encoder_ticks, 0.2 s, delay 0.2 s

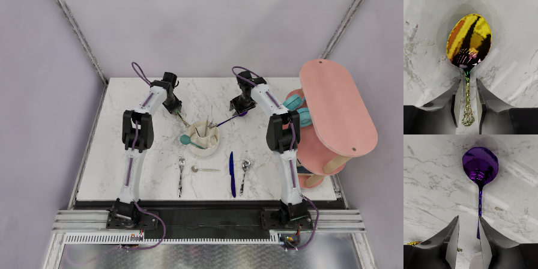R joints 15 142 128 -61 2 78, 509 -131 49, 26 5 -97, -86 -45 -25, 27. L joints -13 146 129 -53 -3 -50, 533 162 18, 33 -3 -94, 58 -79 22, 18. Camera -144 24 956, 50 1 -87, 0 -100 -1
2220,3666,3503,1351,2071,2940,27,1897,3711,3514,1444,2013,1475,18

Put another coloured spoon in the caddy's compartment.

2218,3668,3493,1333,2083,2930,27,1897,3719,3514,1439,2010,1474,10
